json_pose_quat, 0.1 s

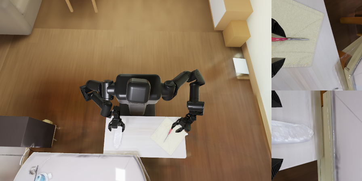R 284 -188 127, 67 -4 -74, -7 -100 -1, 94. L 256 331 139, 41 -53 -74, -56 -79 26, 42. Camera 401 -15 1595, -33 0 -94, -1 100 0
{"right": {"position": [0.284, -0.188, 0.127], "rotation": [0.009, 0.932, -0.032, 0.361], "gripper": 0.094}, "left": {"position": [0.256, 0.331, 0.139], "rotation": [0.219, 0.902, -0.241, 0.284], "gripper": 0.042}}

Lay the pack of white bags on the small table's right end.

{"right": {"position": [0.283, -0.188, 0.132], "rotation": [0.009, 0.931, -0.032, 0.363]}}
